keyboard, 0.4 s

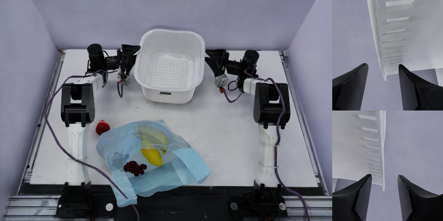R 172 822 764, -97 0 26, 0 -100 -1, 41. L -127 823 786, 98 0 20, 0 100 -1, 44. Camera 974, -1 86 51, 100 1 0

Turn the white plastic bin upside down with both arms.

R> a2 w1 x1 L> d1 x1
